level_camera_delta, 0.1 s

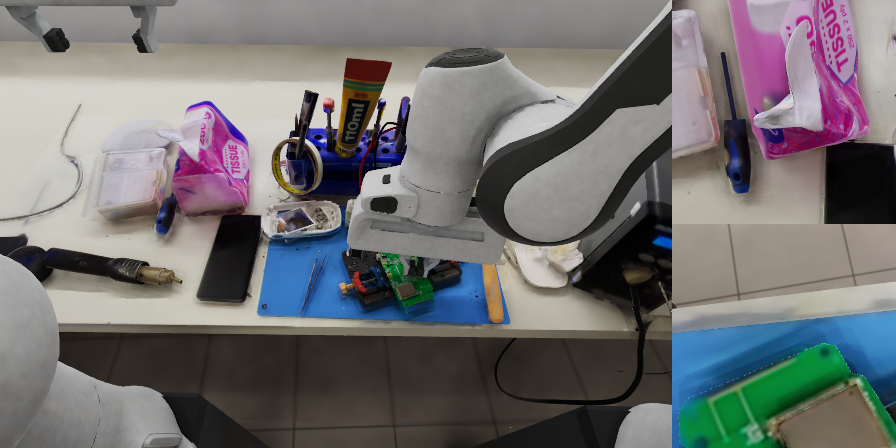R 114 453 263, -3 97 -25, -99 1 14, 4. L -235 176 362, 1 100 -2, 100 -1 -3, 78. Camera 485, 0 80 60, 100 0 0

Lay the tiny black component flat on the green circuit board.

R500501500500500501510
